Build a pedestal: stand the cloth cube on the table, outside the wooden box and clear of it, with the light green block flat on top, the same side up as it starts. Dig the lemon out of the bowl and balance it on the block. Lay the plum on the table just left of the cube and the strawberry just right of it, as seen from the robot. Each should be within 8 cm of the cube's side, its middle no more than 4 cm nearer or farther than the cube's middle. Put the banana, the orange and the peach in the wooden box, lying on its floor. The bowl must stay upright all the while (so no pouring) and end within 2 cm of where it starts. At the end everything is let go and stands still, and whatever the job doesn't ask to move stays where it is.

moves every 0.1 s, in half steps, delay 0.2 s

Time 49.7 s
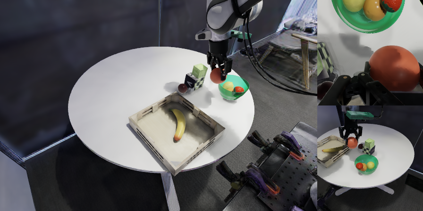C545 R564612402520597487533481407069e603483324

R359526407510502516490
R359536411510502516490
R358548414508502516490
R364560420507502514490
R369570427507502514490
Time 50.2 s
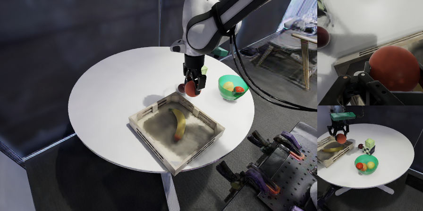C545 R531619385509599494535491407069e594485321

R392574444507502512490
R410574458508502510490
R444568480507502506490
R467560497506502504490
R488548509
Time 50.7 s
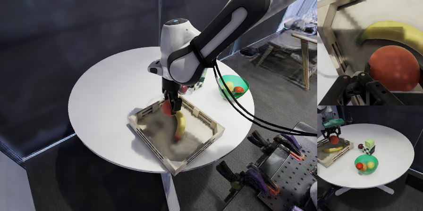C545 R510632373501600497535497406069e585491323

R499538515
R504526516
R505516513
R504506511
R503502509
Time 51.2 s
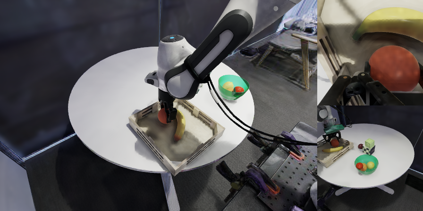C545 R507642372499600498534498406069e580497326

R505502509
R505502509
R505502509
R505500509
R505502507
R506502504
R506502504
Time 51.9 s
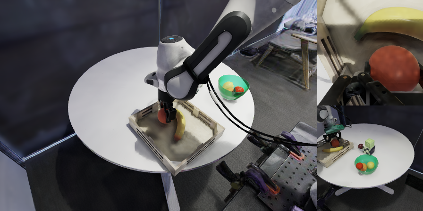C545 R507642372499600499534499406069e580498326

R506500504
R506500504
R506500504
R506500504501500497519
R507500502499500498519
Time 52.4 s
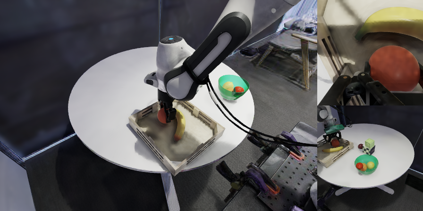C545 R507642373500600499534500406069e579498326

R507502502499500498519
R504500500500500500513
R499496498
R497492497
R496492495
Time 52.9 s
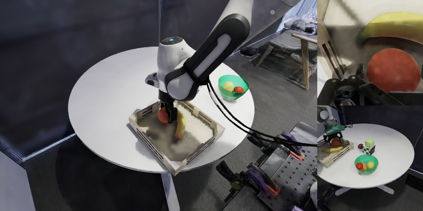C545 R508643373500600500534500406088e579498326

R497492497
R499492496
R499492496
R500494496
R501494497
R503472497
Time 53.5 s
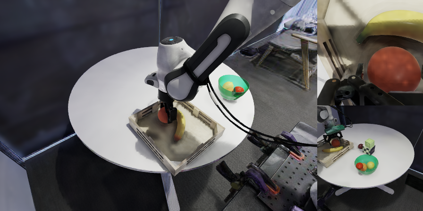C545 R507643373500600500534500406088e579498326

R503448497
R516412498497508499500
R533384498497518499500
R585382511496544500500
R634390521496566501500
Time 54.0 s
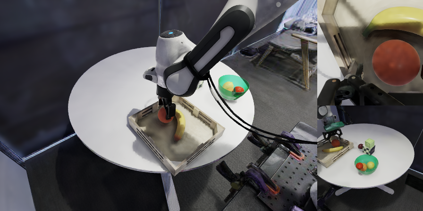C545 R506636375499600502534502406088e582494323

R672414528496582501500
R695432533496588501500
R697446532497592503500
R691452532498592507500
R683456533501592508500
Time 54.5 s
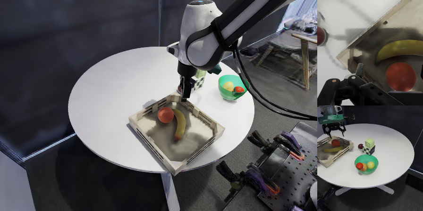C545 R528618384498600503492503400088e595481316

R677460535503592509500
R676464538503592509500
R672468539503592509500
R671472542503592509500
R670476544503592509500
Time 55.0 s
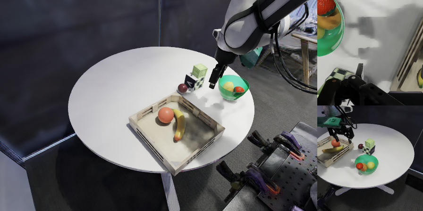C545 R567610395498600506434503425088e609473308

R649486541503584509500
R631494537503574509500
R588514525501554508500
R553530517500540506500
R521542511500524504500
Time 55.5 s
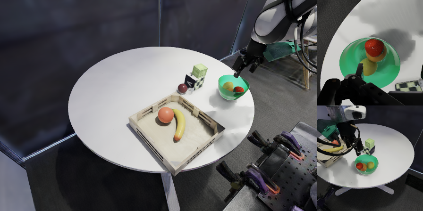C545 R594608403499600509407502462088e616471307

R505548509501514504500
R501540508501508502500
R498528507
R498516505
R496508506
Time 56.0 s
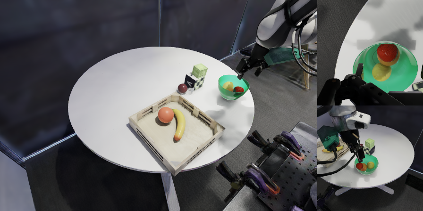C545 R599613404499600510403501474088e615472310

R496506506
R496506506
R496506506
R495506504
R497504503
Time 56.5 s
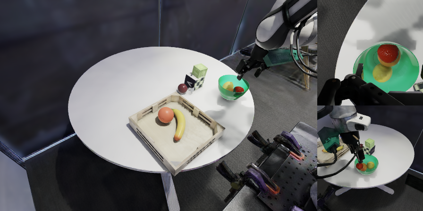C545 R599614405498599510403501475088e615473311

R497502503
R500500504
R500500504
hold
hold
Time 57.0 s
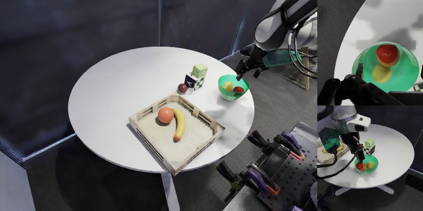C545 R599614405498599510403500476088e615473311

hold
hold
hold
R496518501498504501473
R491536505498508501473
R490558508500510500475
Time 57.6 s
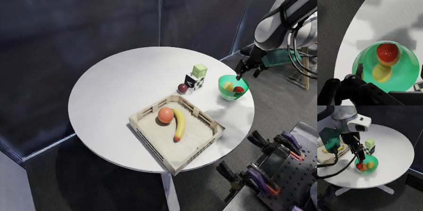C545 R599615405498599510403500476086e614474312

R491572512500512500485
R493578511500510500495
R496578512500508500500
R499566513
R500554513
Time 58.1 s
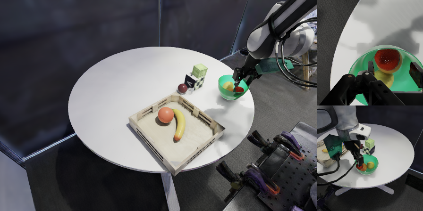C545 R597626405498600509402500481060e611478320

R503538514
R504528511
R503516509
R502506506
R501502504
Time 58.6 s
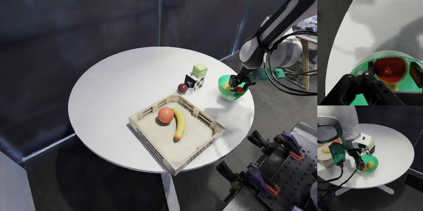C545 R597634407498600509402500482060e608483326

R503498503
R503498503
R503498503
hold
hold
hold
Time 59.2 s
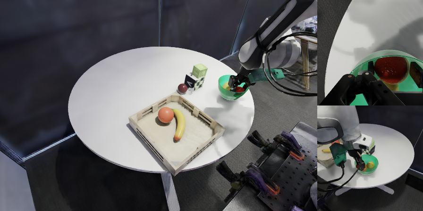C545 R597634407498600510402500482060e608483327

hold
hold
R499500498500500500460
R501500497500500500460
R501500497500500500460
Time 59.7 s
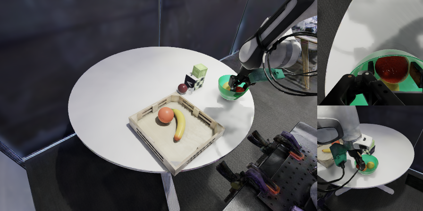C545 R597634407498600510402499482059e608483327

R501500497500500500460
R501500497500500500460
R501500497500500500460
R501500497500500500460
hold
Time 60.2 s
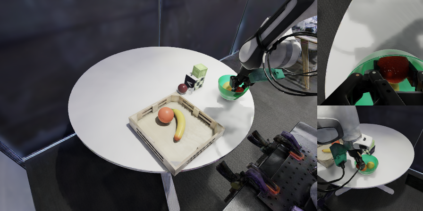C545 R597634408498599510402500482044e609483326

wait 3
R501474497
R501450497
R494408507496504501490
R490374512491510503490
R463366550483516506490
R440370586479520508490
R420414623477524508490
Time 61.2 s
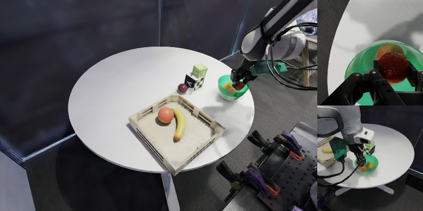C545 R595622411495600508401496485044e610481324

R407460647477526506490
R402522657475528507490
R400572662472528506490
R408622649470528507490
R419652638470528507490
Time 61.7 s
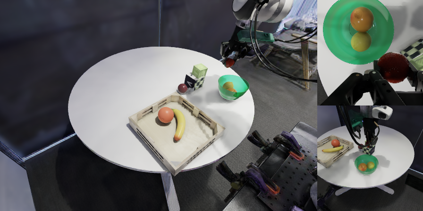C545 R581608430488599500401488498044e608485328

R441660607475524507490
R461654578477522506490
R476626549482516504490
R483596530487512500490
R487566517491508499490
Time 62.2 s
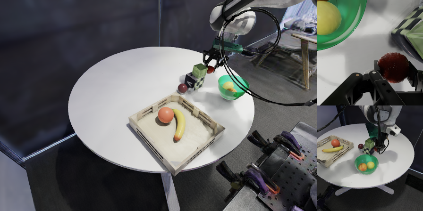C545 R569636449480597488403482515044e602514350

R486546509493504498490
R486532503493504498490
R489526500495504498490
R493518498494504496490
R495512498494504496490
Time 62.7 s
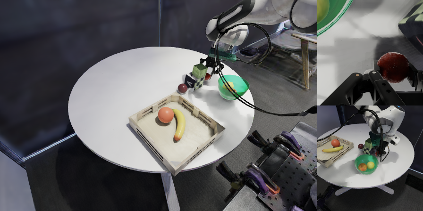C545 R569645452479597487403481516044e602525355

R495508498494504496490
R495506498494504496490
R494506496494502496490
R496506495494502496490
R496508495494502496490
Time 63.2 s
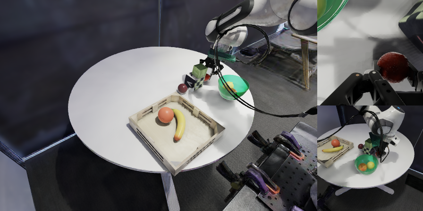C545 R568646452479597487403481517044e602526355

R499506496
R501506497
R504506499
R506506498
R506506498
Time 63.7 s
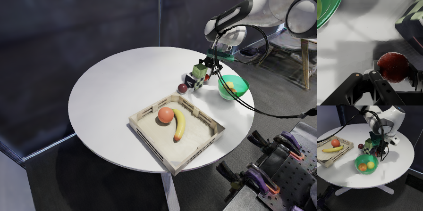C545 R567646452479597485404482519044e602528356

R506506498
R506506498
R506506498
R506506498
R506506498
R506506498
R506506498500500500530
R506506498500500500530
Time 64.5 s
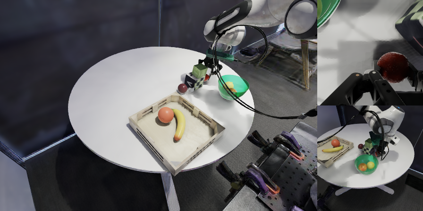C545 R567646452480597485403483518044e602528356

R506504498500500500530
R504502499502500499523
R500492504503500501513
R498486507
R496484508
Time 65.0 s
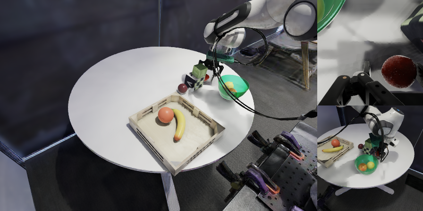C545 R568649451481597484403484519075e602529356

R498486505
R499488503
R499492498
R500498496
R500502494
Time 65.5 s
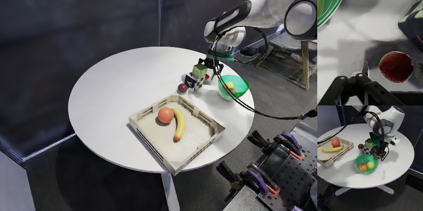C545 R568647452481597485403483519074e602529356

R502502493
R505482496
R509458501
R518424502496498500500
R528398500490498497500
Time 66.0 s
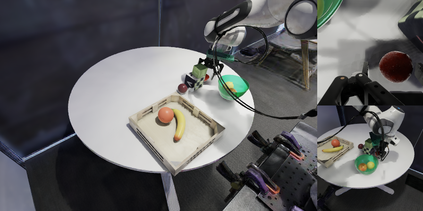C545 R568646452481597486403483519074e602527356

R551376475481496494500
R568364454475496490500
R584374427472498489500
R595388404472498487500
R596418379472498487500
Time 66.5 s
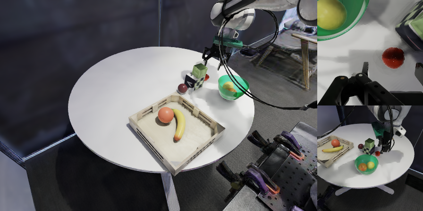C545 R576625450484596478402488518074e605517352

R595438365472496487500
R580464369475496490500
R566484378478496491500
R541506404483496495500
R523522428488496496500
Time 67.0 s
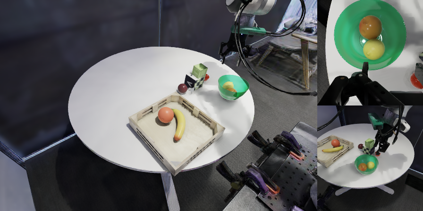C545 R591615433491593465402497518074e608503347

R509528454493498498500
R503530473
R501518491
R498508501
R498498507
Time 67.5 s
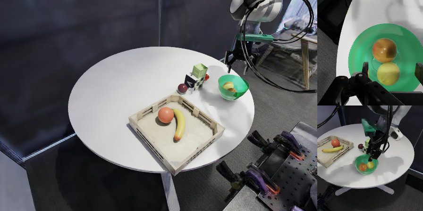C545 R595619420492591458402500518074e609499343

R497494510
R497494510
R497494510
R499496509
R500498506
R501500504
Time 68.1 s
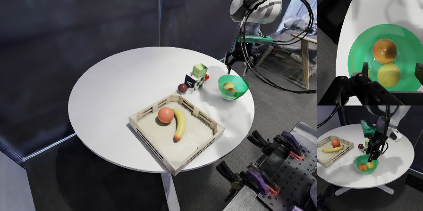C545 R595620420492591459402499517074e609499343

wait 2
R500510494506502498500
R497520486511506496500
R495538476515510494500
R495548463517514494500
R496556459513514495500
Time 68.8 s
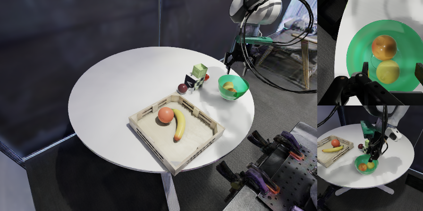C545 R595622421493593464402499518074e608498342

R496558459508512497500
R495558463502510499500
R493560469500508500500
R491560476501508502500
R488562479499508503500
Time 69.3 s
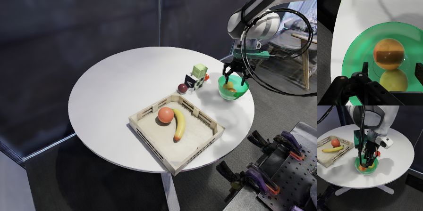C545 R595633415495595470402501520074e606496341

R486558484499508503500
R487552488499508503500
R486542492500506504500
R487536494500506504500
R488524496500506504500
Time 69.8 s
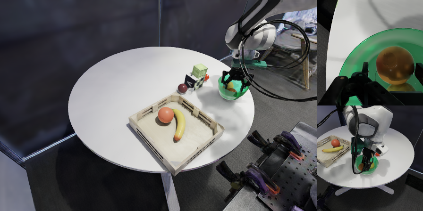C545 R595642412496595470402502521074e605498342

R489518498500506504500
R489512500500506504500
R489510500500506504500
R489510500500506504500
R489510500498506505500
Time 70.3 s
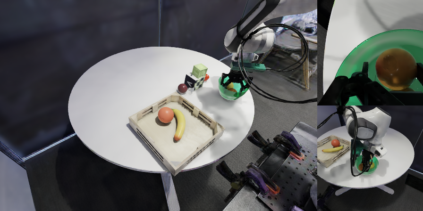C545 R594644411496595470402502521074e605499343

R491510499
R496510500
R497506503
R500504504
R500504504
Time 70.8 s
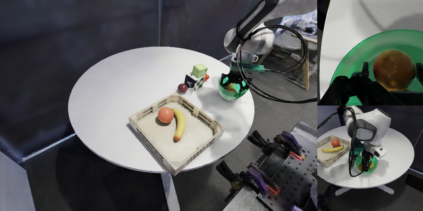C545 R593644411493595470403501523074e605500343

R500504504
R500502504
hold
hold
hold
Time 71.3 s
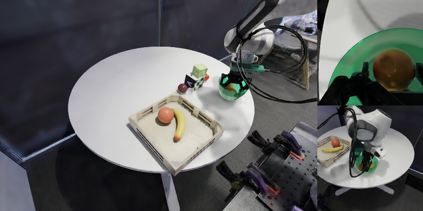C545 R593645411493595470403500524074e605500343

hold
hold
hold
hold
hold
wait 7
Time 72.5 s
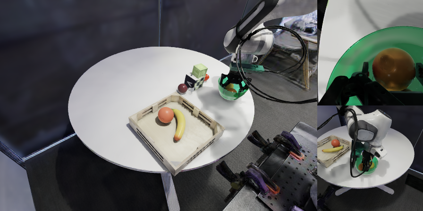C545 R593645411493595469403500523074e605501344

R500498500502500499460
R500498500502500499460
R500498500502500499460
R500498500502500499460
R502500499501500497460
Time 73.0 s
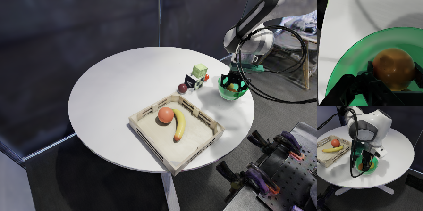C545 R593645411492595469403500523056e605501344

R500500500500500500460
R500500500500500500460
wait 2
R500476500
R500454500
R500412500
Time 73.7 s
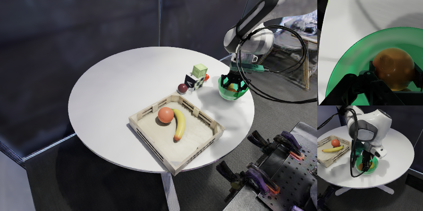C545 R593645411492595469403500523056e605499343

R501378497
R505342492499498498490
R507320485501494497490
R478342446508482497490
R450372405512472498490
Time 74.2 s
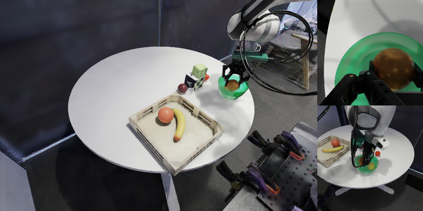C545 R591626414491595470402497522056e607492336

R421428365514464497490
R404470343516460496490
R399506341521458499490
R403526346523458498490
R410538354523460500490
